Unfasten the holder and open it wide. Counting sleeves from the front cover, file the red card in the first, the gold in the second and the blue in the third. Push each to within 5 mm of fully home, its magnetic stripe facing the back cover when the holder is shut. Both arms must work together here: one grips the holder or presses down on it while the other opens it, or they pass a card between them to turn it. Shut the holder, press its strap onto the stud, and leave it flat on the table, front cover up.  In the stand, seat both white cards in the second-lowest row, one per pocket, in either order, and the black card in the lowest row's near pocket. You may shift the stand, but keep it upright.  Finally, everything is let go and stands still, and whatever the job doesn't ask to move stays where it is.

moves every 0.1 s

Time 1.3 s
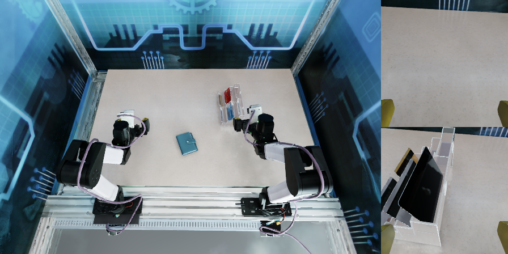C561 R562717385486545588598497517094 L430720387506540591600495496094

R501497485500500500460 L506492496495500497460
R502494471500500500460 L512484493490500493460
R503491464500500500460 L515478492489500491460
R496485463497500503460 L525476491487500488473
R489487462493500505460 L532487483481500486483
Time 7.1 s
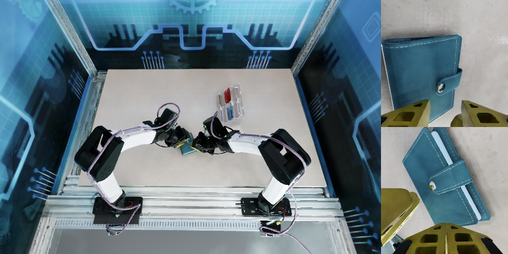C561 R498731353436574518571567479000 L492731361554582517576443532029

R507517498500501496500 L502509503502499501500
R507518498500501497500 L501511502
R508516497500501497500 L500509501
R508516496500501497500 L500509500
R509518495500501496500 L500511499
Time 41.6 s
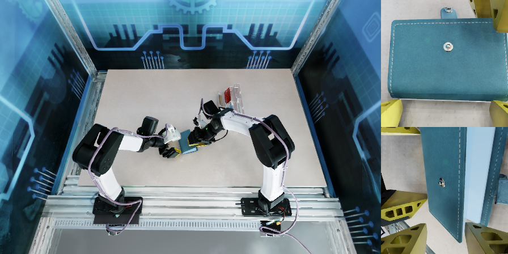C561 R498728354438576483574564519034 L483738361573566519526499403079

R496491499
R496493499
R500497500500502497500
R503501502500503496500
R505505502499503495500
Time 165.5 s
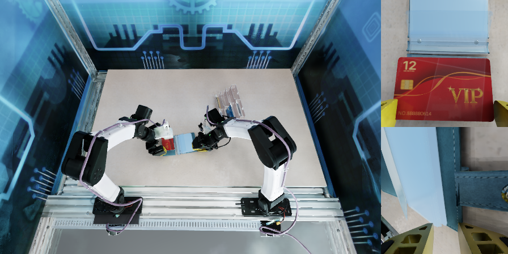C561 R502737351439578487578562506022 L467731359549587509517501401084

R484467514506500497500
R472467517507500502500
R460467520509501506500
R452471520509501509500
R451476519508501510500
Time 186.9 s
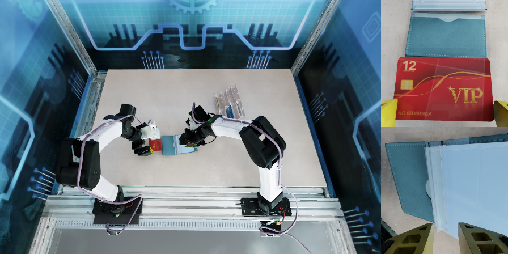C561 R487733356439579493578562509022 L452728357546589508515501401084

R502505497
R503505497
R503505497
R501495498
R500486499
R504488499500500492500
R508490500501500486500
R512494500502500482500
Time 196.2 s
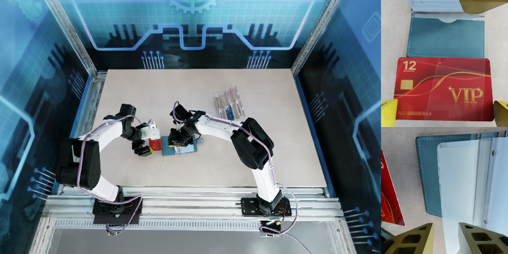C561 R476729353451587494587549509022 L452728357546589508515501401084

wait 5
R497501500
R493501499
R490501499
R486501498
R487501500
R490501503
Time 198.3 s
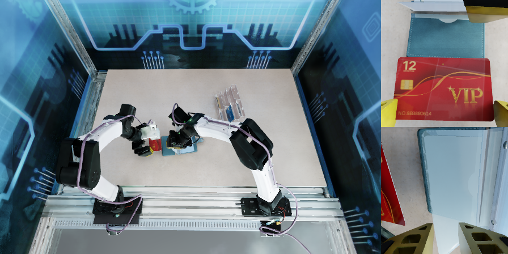C561 R474730352450586494586550509022 L452728357546589508515501401084

R517503507
R521501507
R523498507
R522493506
R521494504
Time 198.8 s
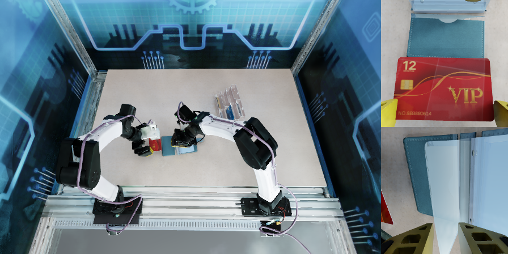C561 R480730354450587495586550508022 L452728357546589508515501401084

R521497502
R521501501
R521502500499498498500
R520503500
R518503500
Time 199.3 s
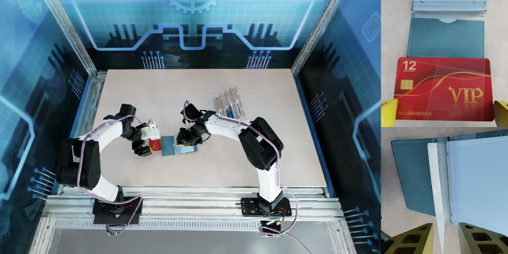C561 R486730355451587495587549509022 L452728357546589508515501401084

R515503501
R513503501
R512503501
R512502502
R510501502
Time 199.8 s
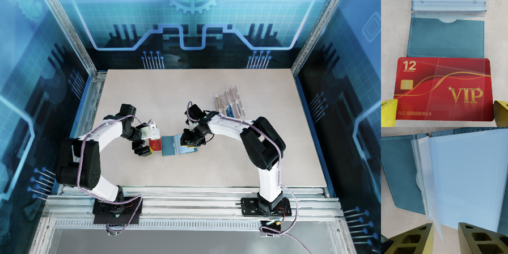C561 R490732355452588494587548508022 L452728357546589508515501401084

R507499503
R504498503
R503497503
R503497503
R503497503
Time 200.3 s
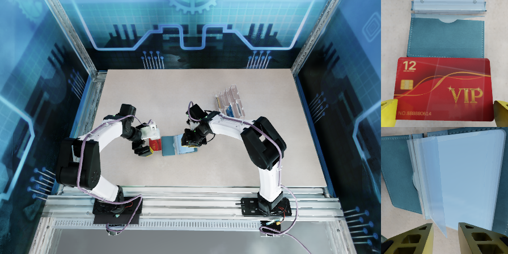C561 R491732355452587494587548509022 L452728357546589508515501401084

R502498502
R502499501
hold
hold
R499501501498499507500 L509506500500500497490
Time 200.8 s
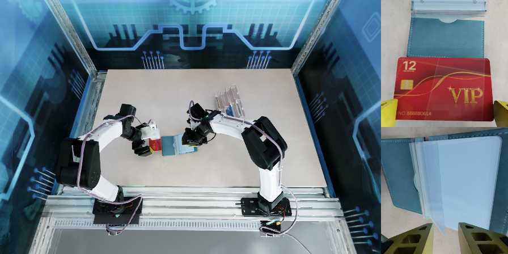C561 R491732355451587494586549510022 L452728357546589508515501401084

R498502502497498515500 L517512501501500493490
R497503503497497521500 L525517502501500490490
R493502505497497524500 L531519500501500487490
R488497505500497520500 L525511502502500489490
R486497504501497514500 L524508505502499488490
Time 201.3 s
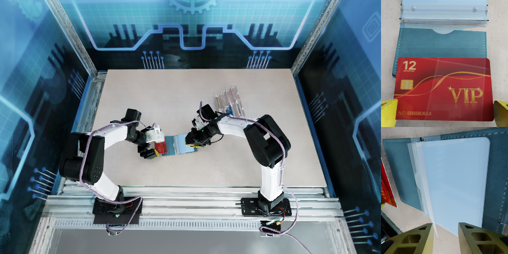C561 R493733356435575490575566507022 L458735357552585508515500401084

R487499502502497508500 L523506506503499489490
R489502501501498505500 L524508503502500489490
R492505500500498503500 L520506500501500491490
R492508499 L514501501501500492490
R492510498 L510498500501500494490
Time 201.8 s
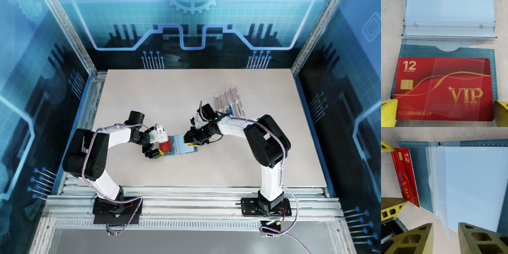C561 R491731357431572490571570510022 L463737359558581511516502401084

R491512498 L508501498500500495490
R490514498 L507504496499501496490
R491515498 L506506496498501497490
R492515497 L506507496498501497490
R493516496497500499500 L506507496499501497490
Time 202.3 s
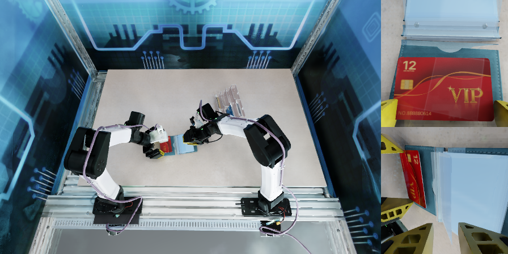C561 R490731358430571492570571511022 L464739359559580511516501401084

R494516495497500498500 L506507496500501497490
R494516495497500498500 L506506496500501497490
R494516495497500498500 L505506495
R496514496497500498500 L504506495
R498509498 L504506495
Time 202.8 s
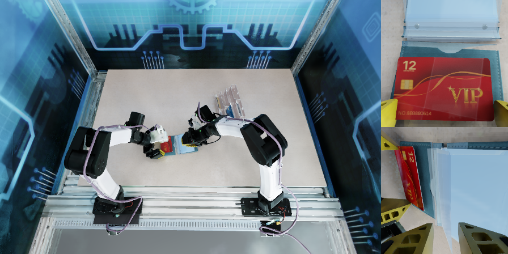C561 R488734357430571490570571510022 L464739359560579511516502401084

R500505500 L503506495
R501505500 L503506495
R501505499 L503506495
R502505499 L503506495
R502505499 L503506495
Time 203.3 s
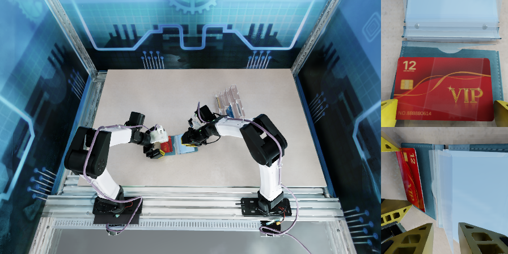C561 R488734357430570490570571510022 L464739359560579511516502401084

R501504499499500498478 L503506495
R500503499499500498478 L503506495
R498498499500500499492 L503506495
R502499500500501496500 L503506495
R502500499500501496500 L503506495
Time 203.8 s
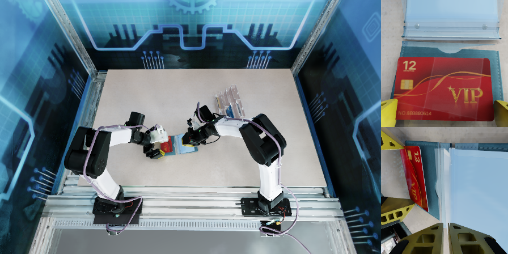C561 R487733357428569488568573511004 L464739359560579511516502401084

R502500499500502496500 L503506495
R503500500500502496497 L503506495
R503500500500502496497 L503506495
R504499500500502496497 L503506495
R505497500500502496497 L503506495
R506496500500502496497 L503506495
R507494500500502496497 L503506495
R508493501500502496497 L503506495
R509492501500502496497 L503506495
R511491501500502496497 L503506495
R512491502500502496497 L503506495
R512491501500502496497 L503506495
R512491501500502496497 L503506495
R511491500500501496497 L503506495
R511491500500501496497 L503506495
R511491500500501496497 L503506495
R511491500500501496497 L503506495
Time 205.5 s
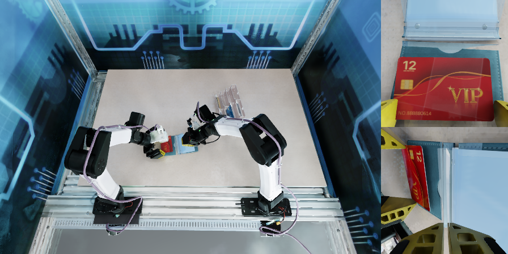C561 R487733357429569488568572511003 L465739359561578511516502401084

R510492500500501497498 L502506495
R508494500 L501506495
R505495501 L499505495
R502496502 L498505495498500502490
R499496502 L497505495498500503490
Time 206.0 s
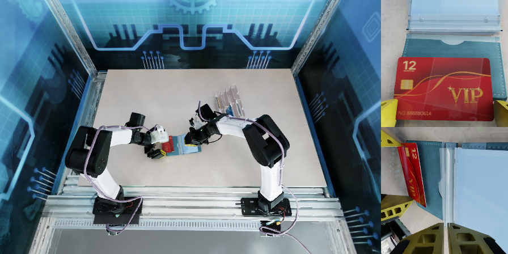C561 R490732356432572489571569510003 L466739359563576511516502401084

R498497502 L497505495498500503490
R497497502 L497505495498500503490
R497497502 L497505495498500503490
R497497502 L497505495498500503490
R498497501 L497505495498500503490
R498497501 L497505495498500503490
R498497501 L497505495498500503490
R497498500 L497505495498500503490
R497498500 L497505495498500503490
R497498500 L497505495498500503490
R498498500 L496505495498500503490
R498498500 L496505496498500503490
R498498500 L496505496498500503490
R498498500 L496505495498500503490
R498498500 L498497498498500503490
R498498500 L499489501498500503490
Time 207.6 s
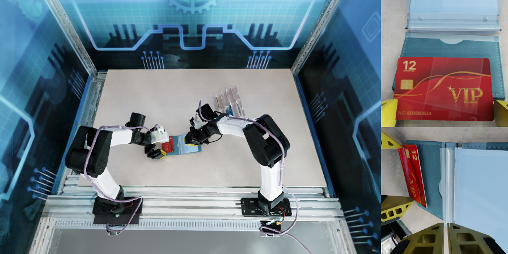C561 R490732356432572489571569509003 L466739359563577511516501401084

R498498500 L506490500498500504490
R498498500 L511491500499501505490
L510491502500500504490
L509491504500499504490
L510492504500499503490
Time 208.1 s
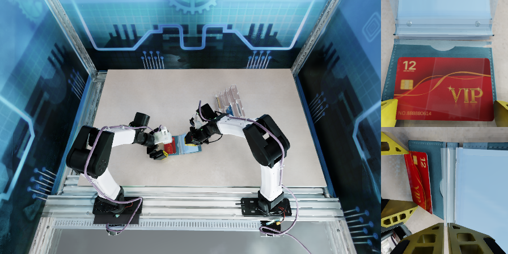C561 R490732356431572489571570510003 L468739358560579508514500401084

L513492503500500503490
L513493502
L513493502
L512493502
L512492502
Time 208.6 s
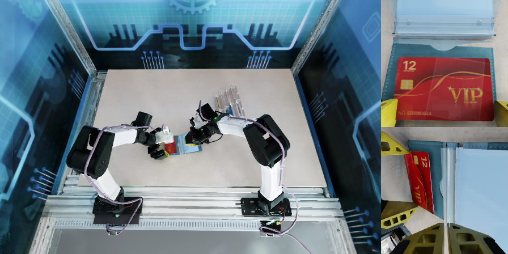C561 R491732357431572489571569511003 L469739358557582509515500401084

R499499501 L511493501
R498499501 L511494501
R498499501 L511496502
R498499501 L511498501
R498499501 L511499501
R498499501 L511501502
R499499501 L511503502
R499499501 L511503502
L511502502
R499499501 L511502502
R499499501 L511502501
R498499501 L511503501
R499499501 L511503501
L511502501
L511503501
L504491501
L497479500
L502480502
L506481503
L510483505
L510483505502501498490
